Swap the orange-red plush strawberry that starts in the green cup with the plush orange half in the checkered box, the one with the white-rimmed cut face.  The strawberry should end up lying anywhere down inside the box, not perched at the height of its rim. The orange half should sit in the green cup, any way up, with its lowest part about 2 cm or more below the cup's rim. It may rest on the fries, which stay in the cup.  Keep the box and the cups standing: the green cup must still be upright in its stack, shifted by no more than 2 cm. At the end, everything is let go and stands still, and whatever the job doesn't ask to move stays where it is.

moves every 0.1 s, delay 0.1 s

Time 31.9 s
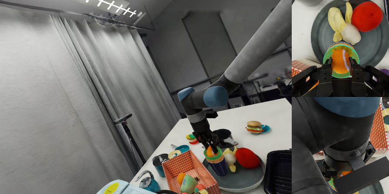C503 R537596390500600500542500409030

hold
hold
hold
R499499500500500500516
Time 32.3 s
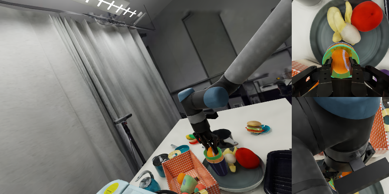C503 R537596390500600500542500409030

R499499500500500500516
R499499500500500500516
R499499500500500500516
R500499500500500500510
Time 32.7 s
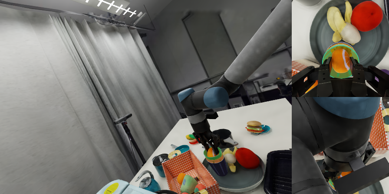C503 R537597390500600500542500409041

hold
hold
hold
hold
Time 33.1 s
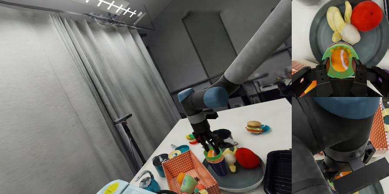C503 R537597390500600500542500409046

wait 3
R500494501
R500488501
R500476500500500500539
R501465499500500500539
R505453494500500500539
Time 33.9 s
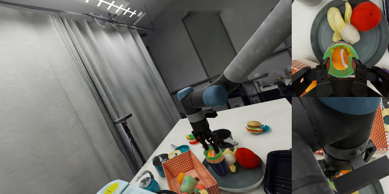C503 R537595390500600500542500409046

R509443490500500500538
R512438486500500500524
R515435484500500500509
R514445485
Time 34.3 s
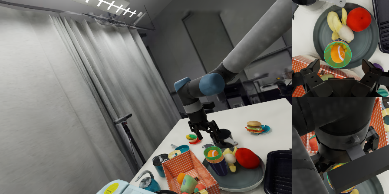C503 R538582388500600499542499409085

R512455488
R508470492
R505481495
R503490498
